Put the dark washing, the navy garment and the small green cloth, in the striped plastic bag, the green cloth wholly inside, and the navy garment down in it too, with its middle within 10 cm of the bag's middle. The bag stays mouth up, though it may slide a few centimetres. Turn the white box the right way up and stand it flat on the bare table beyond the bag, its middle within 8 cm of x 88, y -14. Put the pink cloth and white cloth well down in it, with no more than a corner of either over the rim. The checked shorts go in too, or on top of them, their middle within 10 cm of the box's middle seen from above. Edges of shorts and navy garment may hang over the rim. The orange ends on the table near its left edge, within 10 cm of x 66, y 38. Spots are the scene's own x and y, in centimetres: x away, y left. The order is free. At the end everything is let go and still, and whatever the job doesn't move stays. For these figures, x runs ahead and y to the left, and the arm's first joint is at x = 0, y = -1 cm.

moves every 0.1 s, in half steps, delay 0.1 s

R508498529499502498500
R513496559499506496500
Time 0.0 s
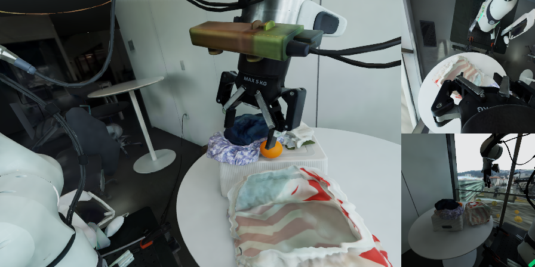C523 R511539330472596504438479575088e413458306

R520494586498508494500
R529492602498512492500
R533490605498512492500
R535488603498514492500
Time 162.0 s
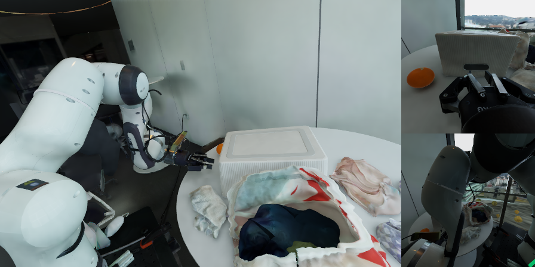C523 R489619440594527477476500403045e432506383

R501496498
R499496496
R499498496
R499498496
R499498496
R499498496
R499498496
R499498496
R499498496
R499498496
R499498496
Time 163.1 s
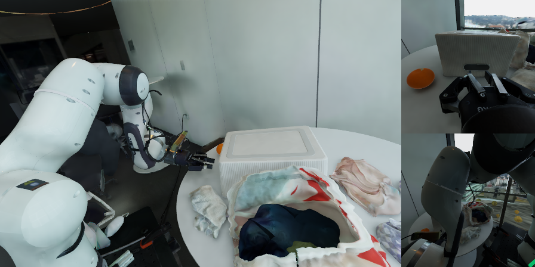C523 R489619440593527476476500403045e432506384

R499498496
hold
hold
hold
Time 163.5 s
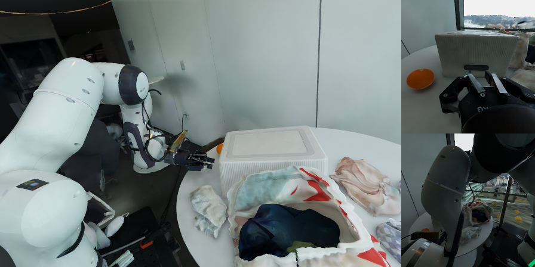C523 R489618440593527476475500403045e432506383

hold
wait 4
R520510497
R543520489
R557526487
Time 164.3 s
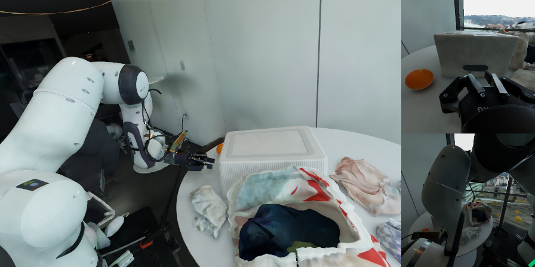C523 R489619439593527476475500403045e433505383

R567528487
R559524495
R549522500499494498500
R538520505499494498500
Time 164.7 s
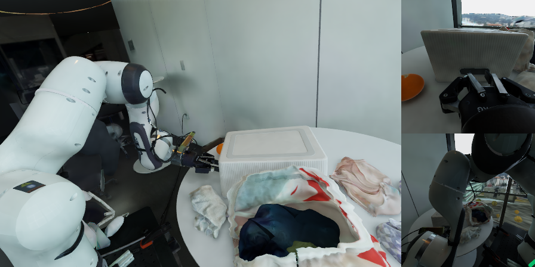C523 R498621435592528474473499404045e436505382

R535520507499492496500
R535522509499492496500
R537526509499492496500
R539530506499494498500
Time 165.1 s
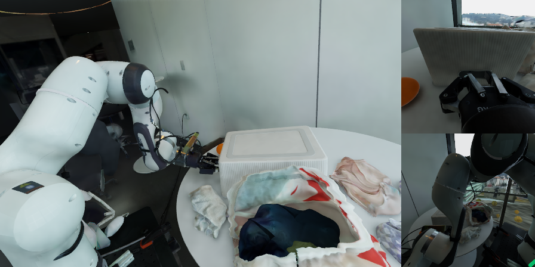C523 R502622434592528474473499404045e438506382

R539534506501494498500
R532530510501494498500
R530522513501494496500
R529516515501494496500
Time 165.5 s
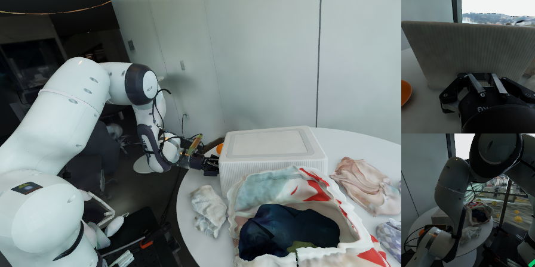C523 R506624432592529474473499404045e440507381

R529514515501494496500
R531512515501494496500
R529512515501494498500
R527512516501494498500
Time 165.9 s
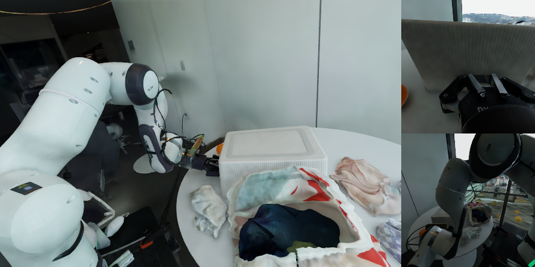C523 R508625432592528474474499404045e440507381

R527510516501494498500
R523508517501494496540
R521508517501496496540
R519508518501496496540
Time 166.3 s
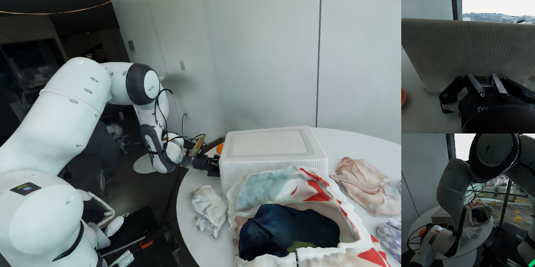C523 R510625431592529474474499404051e441507381

R517510516501496496532
R514510515501496498522
R514512515501496496517
R514512515501496496517
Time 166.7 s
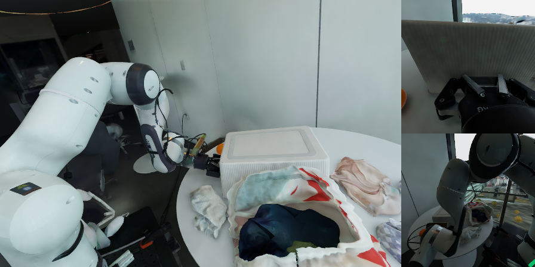C523 R510624432592528475474499404070e441507381

R512512513501496498517
R505512511499496498517
R500512506500498500517
R497510505500498500517
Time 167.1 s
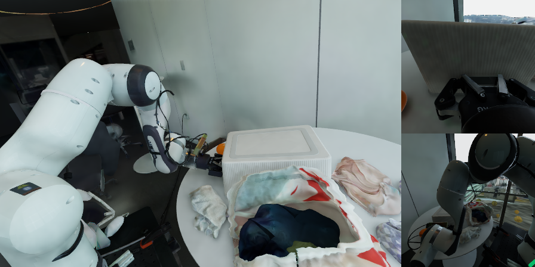C523 R512624433593527476475500403070e442508381

R495510505501498502517
R495510503501498502517
R495510503501500502517
R495510503501500502517
R495510503501500502517
R495510503501500502517
R495510503501500502517
R495510503501500502517
R495510503501500502517
R501468502504500514517
R506424498506500523517
R508382498509500535517
R505340488511502541517
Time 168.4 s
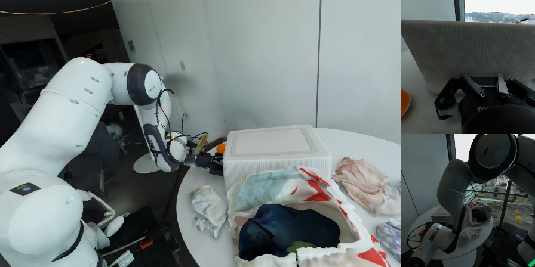C523 R514623435592531477476500403070e442505379

R496356478508502531517
R479348474509500535517
R459350471509500541517
R443342473511500551517
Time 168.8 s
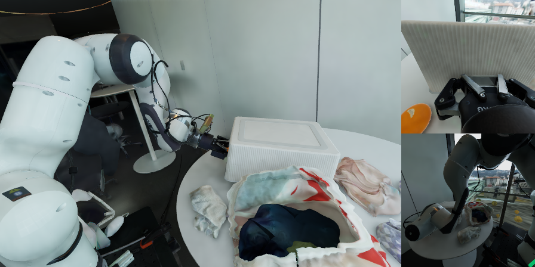C523 R517607437585548479476500403070e443490368

R448370474508500539517
R445366473510500539517
R439366472509500543517
R432356476511502551517
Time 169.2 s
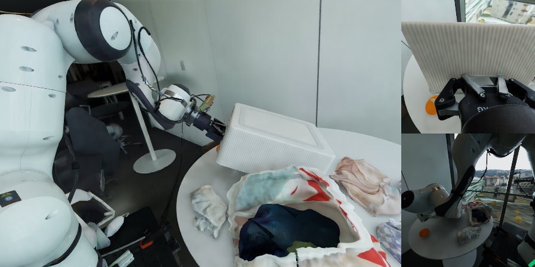C523 R513589438572567483476500403070e440477355

R430342479512500555517
R429334481514500554517
R455342479514498554517
R481354476512498555517
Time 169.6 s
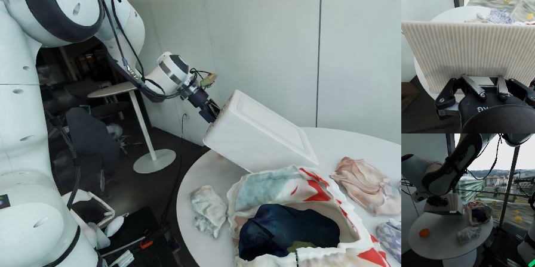C523 R506569439551585487475501403070e435468344

R518394466507498544517
R544432464505498536517
R557462465503498528517
R560478468501498529517
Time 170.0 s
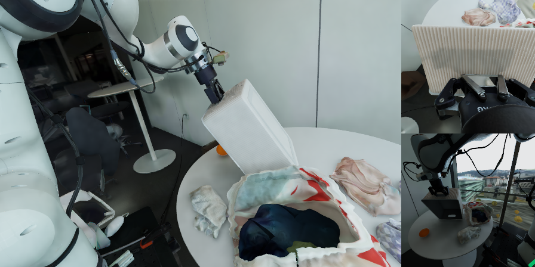C523 R512554436533594494475502403070e434466338

R562488469501498529517
R563496471502498531517
R565504471502498532517
R565510473501498535517
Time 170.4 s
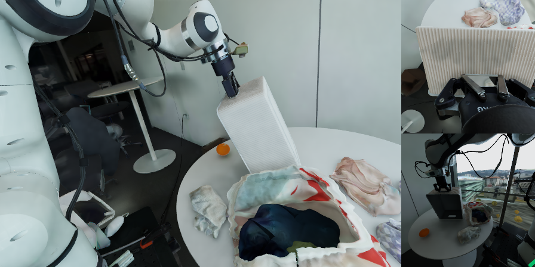C523 R526550431525597497475503403070e440468339

R565516473501498535517
R562512476501498535517
R559504479501498535517
R545500482500496533517
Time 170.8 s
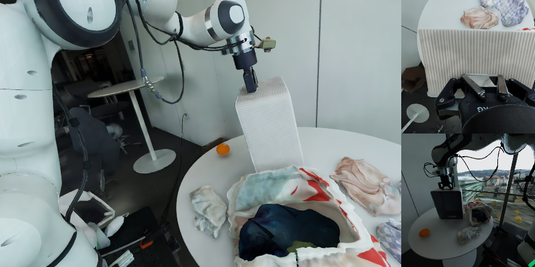C523 R541549427515599499474503403070e450474341

R519472493501496529517
R496440501500496525517
R479430516501494518517
R473424530504494514517
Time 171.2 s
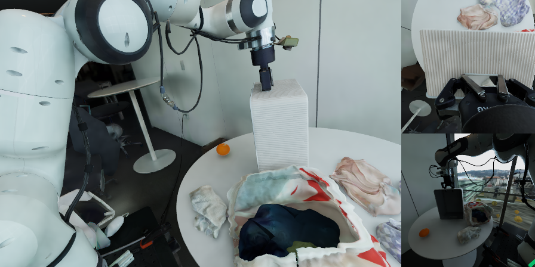C523 R550549423505600498473499404070e458481344

R472434544504494509517
R471448549504494509517
R472460544504494509517
R475466538504494507517
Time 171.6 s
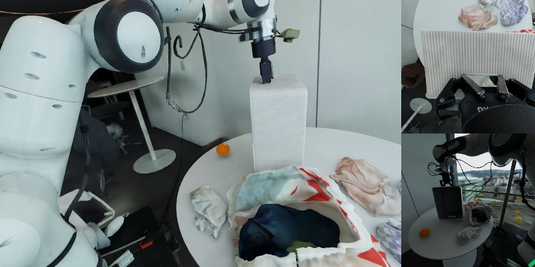C523 R550544426503600498473499404070e461485347

R477466533504496507517
R477462531502496506517
R476460529502496506517
R475460525501496504517
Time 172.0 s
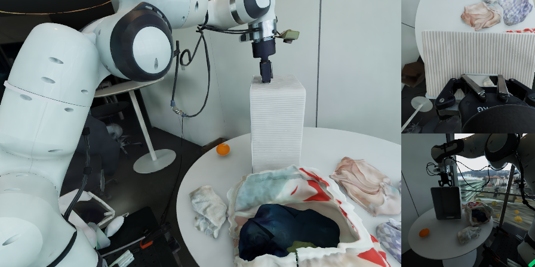C523 R551544430502600499474500404070e463489350

R475460523501496504517
R475462515501496502517
R474462511501496502517
R475462507499496502517
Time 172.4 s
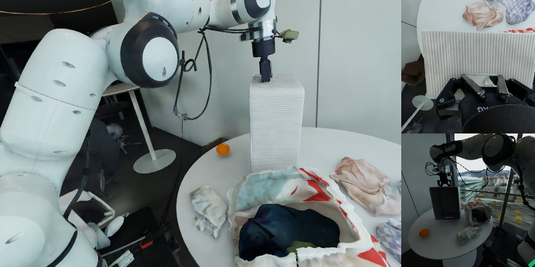C523 R551544433501600500474500403070e465492352

R472462505499496502517
R472462503499496502517
R472462503499496502517
R476466502501496502517
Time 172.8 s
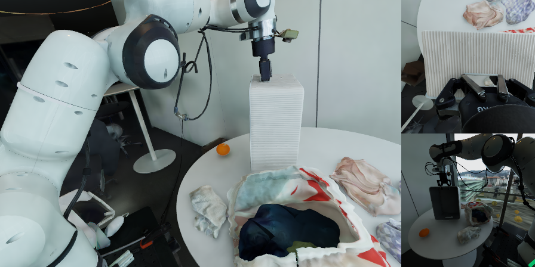C523 R550543433501600500474500403070e465493353

R482474501501498502517
R489486499501498502517
R493494496501498502517
R497500497501498502517
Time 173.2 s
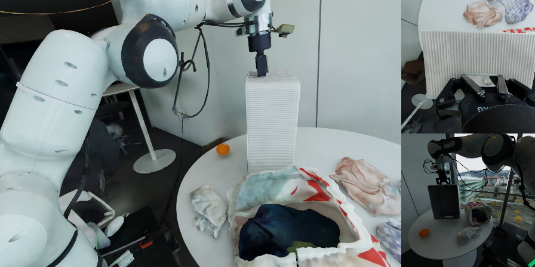C523 R548539434501600499475500403070e464493354

R498502499501500502517
R498502499501500502517
R496502501501500502517
R496502501502500501517
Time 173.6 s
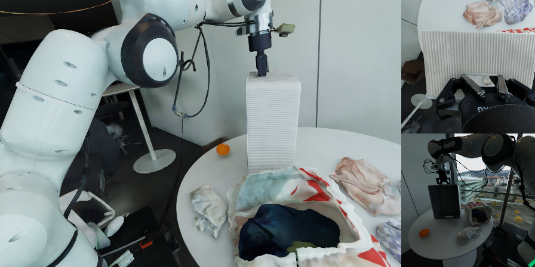C523 R548539433500600499476499403070e464493353

R498502501502500499517
R498502501500500500517
R500502500500500500517
R502500499499500498517
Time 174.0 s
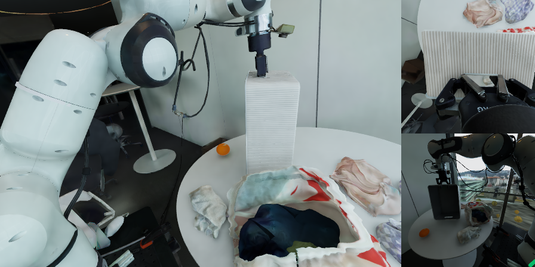C523 R548539433500600499476499403070e464492353

R502500499499500498517
R502500499499514498517
R502500501501528498517
R502500501501554498517
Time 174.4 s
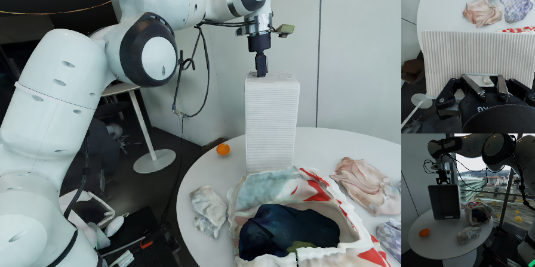C523 R548539433500600499474499403070e463492353

R501500504502576499517
R500500506500596500517
R500500508499608498517
R498500509499614498517
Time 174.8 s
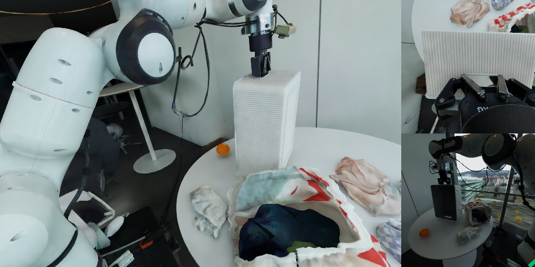C523 R548539432499600500441499419070e463491353

R499500511499618498517
R499500511499620498517
R498500509499622498517
R498500509499622498517
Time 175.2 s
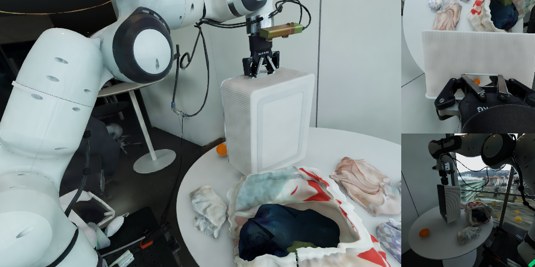C523 R548539432499600500406499465070e462491354

R498502509499620498517
R498502509499620498517
R496502507499620498517
R496504507498620499517
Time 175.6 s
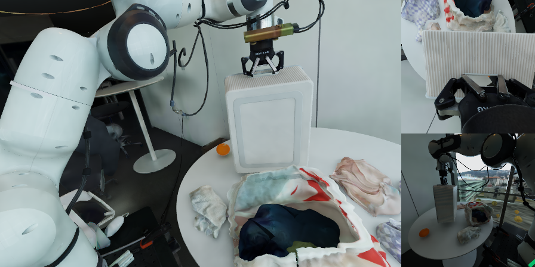C523 R548539432499600500403499524070e461490354

R494504508498622499517
R492504508498622499517
R492504510499620498517
R492504510499620498517
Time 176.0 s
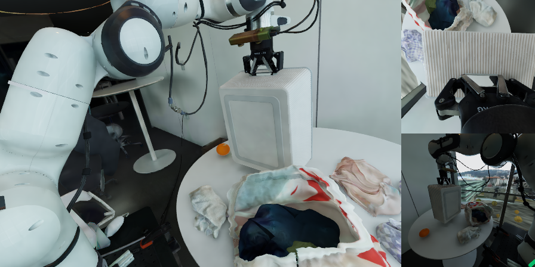C523 R549539432500600500434500576070e460489355

R492504508500620500517
R492506508498614501517
R490506509498606501517
R490508511498586501517
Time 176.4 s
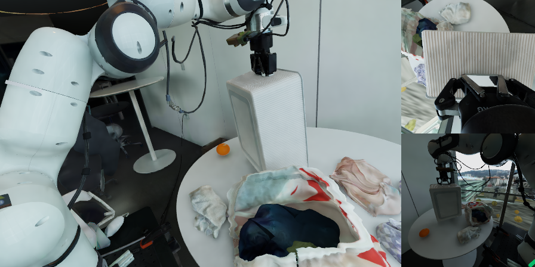C523 R549538432500600500487500599070e458488355

R489508513498570501517
R489508513500546500517
R489508513500526500517
R491508513500514500517
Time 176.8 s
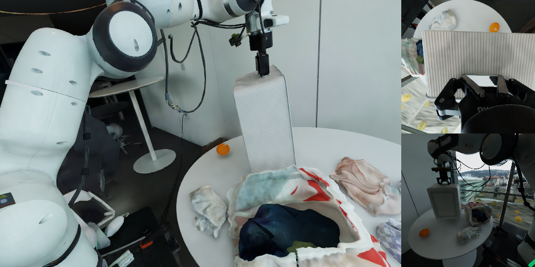C523 R549538432500600500520500598070e457488356

R488506511498508501517
R489506513499506502517
R489506513499506502517
R488506511499504502517
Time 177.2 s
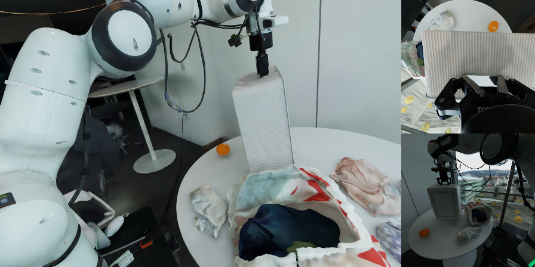C523 R549538432500600500523500597070e457488356

R492506508498502501517
R497506503498500501517
R500504500498500501517
R503504497498500501517
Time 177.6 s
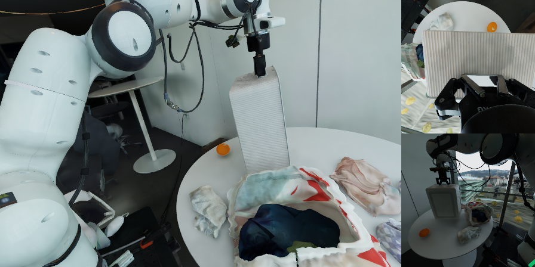C523 R547539434500600500524500597070e457488357

R503502497498500501517
R503500497500500500517
R504498499500500500517
R504496499500500500517
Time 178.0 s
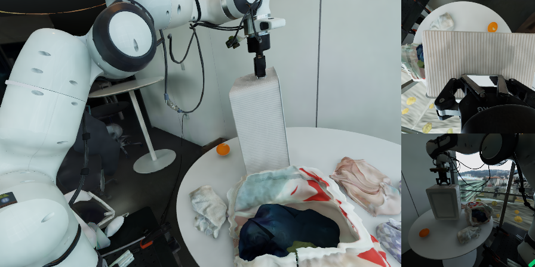C523 R547540434500600500525501597070e457488357

R504496499500500500517
R504498501500500500517
R504500501500500500517
R502500501500500500517
R506506492495500483517
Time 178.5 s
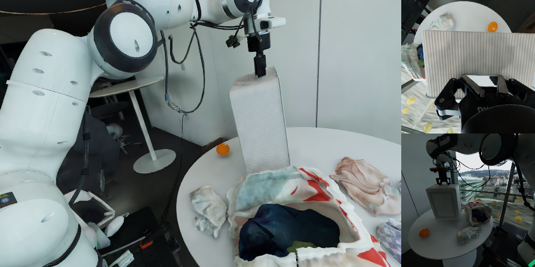C523 R548539434500600499525501597070e457488357

R509510485491500467517
R510516477487498452517
R497520466486498446517
R481524459486498446517
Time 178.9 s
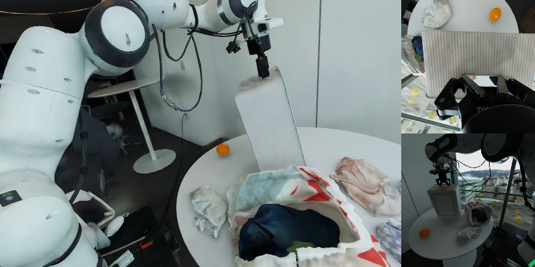C523 R553541434515599495526501597070e452485357

R470528456486496446517
R451544461488494454517
R433560472491494459517
R410554486494492469517
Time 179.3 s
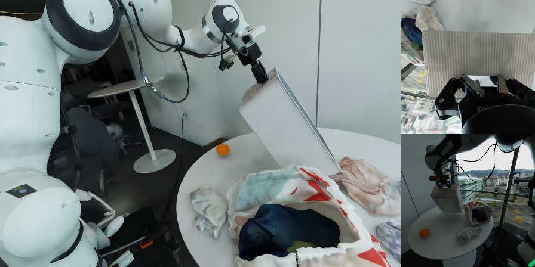C523 R553545431541590487528502596070e442476354

R392542497495490472517
R383524503496490476517
R382516506498490476517
R384516505498490476517
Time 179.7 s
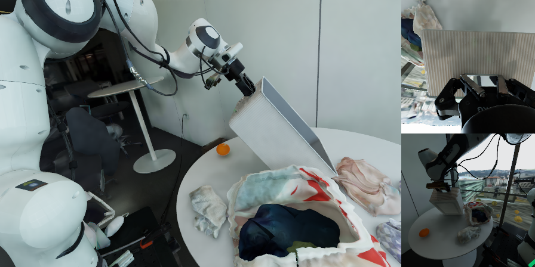C523 R541552433553583482529502596070e434472352

R386522505496488476517
R389532504495488474517
R391538503493490475517
R393542501493492475517
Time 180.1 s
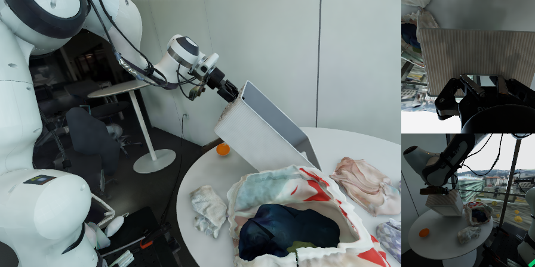C523 R528554436563575481528500596070e428469350

R397554502493492473517
R403564500492492469517
R413570498490492470517
R433586497488492470517
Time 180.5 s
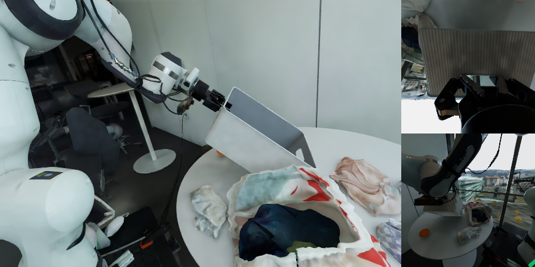C523 R515560439574564479528499596070e423469352

R453600494488492468517
R469612492488494468517
R480620489488494468517
R484622488488494470517
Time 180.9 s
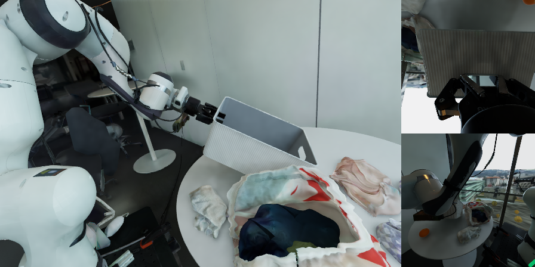C523 R509571440584550477527499596070e420474359

R489620488489494472517
R492616492489494474517
R495612495489494474517
R496602499490492476517
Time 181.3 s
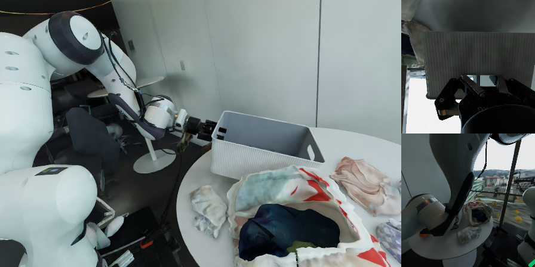C523 R508587438590537475528499596070e418483370

R496582501491492482517
R496570501493492487517
R496558499494492491517
R498548499495492495517
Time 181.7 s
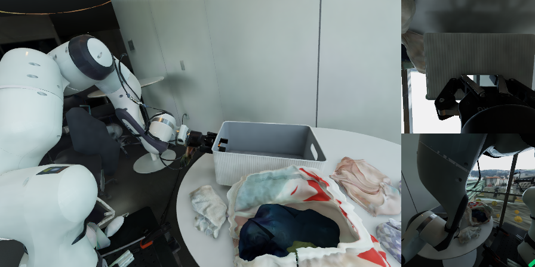C523 R508599438593527474528499596070e416493379

R495540497495492497517
R495536495495492497517
R494534493495492497517
R492532494496492499517
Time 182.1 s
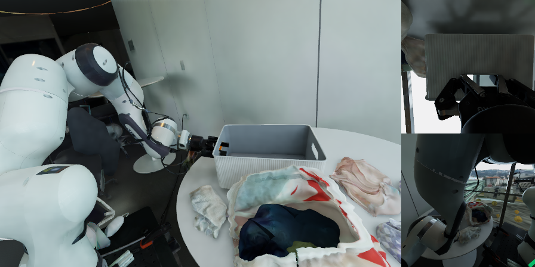C523 R509603439593526474527498596070e416497382

R492532494496492499517
R492532494496492499517
R492532494496492499517
R492526492496494499474
